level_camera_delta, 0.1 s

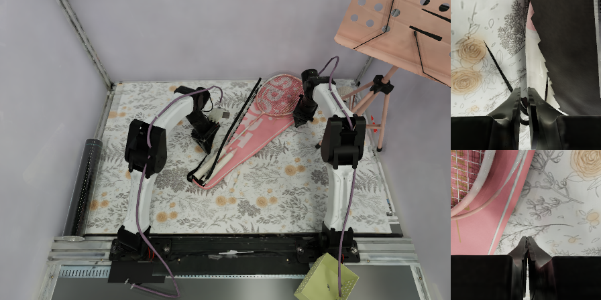R 269 915 659, -1 97 24, 89 11 -44, 0. L -88 903 535, 40 90 -18, 65 -42 -63, 10. Camera 955, -2 86 51, 100 3 0

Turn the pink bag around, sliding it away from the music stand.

R464508473487526507500 L515506525504487484491
